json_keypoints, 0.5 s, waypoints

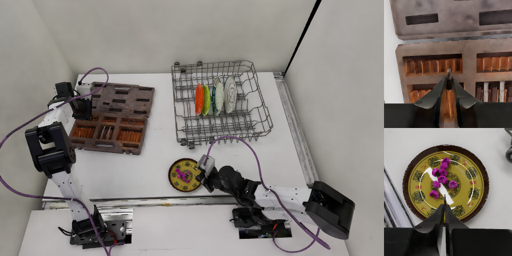R 164 -83 59, 54 73 -42, 80 -59 0, 2. L 501 386 70, 56 -12 -82, -21 -98 -1, 11. Camera -166 -9 984, 52 -7 -85, -10 -99 2
{"right": {"points": [99.6, -170.8, 110.0, 155.4, -76.7, 59.5, 173.3, -90.0, 59.5]}, "left": {"points": [434.3, 399.5, 168.8, 498.1, 370.7, 70.2, 504.6, 400.5, 70.4]}}

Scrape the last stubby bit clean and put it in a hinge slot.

{"right": {"points": [101.0, -169.6, 112.5, 157.9, -75.6, 63.2, 174.0, -87.4, 63.2]}, "left": {"points": [445.5, 407.5, 164.7, 511.3, 380.8, 67.4, 515.6, 400.4, 67.0]}}
